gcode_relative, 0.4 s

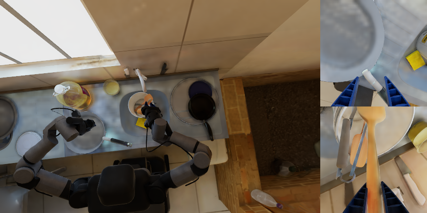R 479 -182 306, 68 19 -71, 15 91 39, 21. L 351 188 318, 4 -7 -100, 51 -86 8, 40. Camera 280 -240 1453, 14 -2 -99, -10 -99 0

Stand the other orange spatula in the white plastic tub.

T1 G91 G1 X-10.9 Y18.3 Z-49.2 A-5.8 B-4.0 C2.9 S0.0
T2 G91 G1 X0.0 Y0.0 Z0.0 A0.0 B0.0 C0.0 S39.6
